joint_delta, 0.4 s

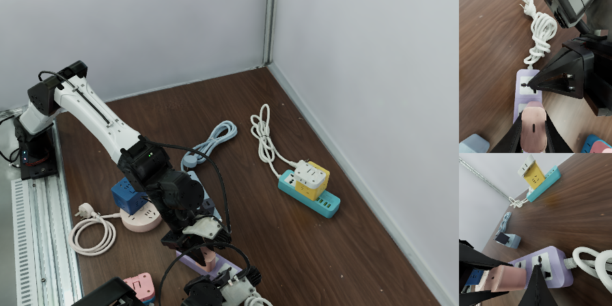R joints 29 109 28 58 -19 38, 337 -148 43, 60 71 -37, 37 -65 -66, 0. L joints -58 133 106 -26 0 -3, 311 -104 61, 31 -51 -80, -83 -56 4, 27. Camera 185 -572 896, 24 64 -73, 94 -35 0

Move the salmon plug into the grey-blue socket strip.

R500510491460506499500 L500480508524499498473
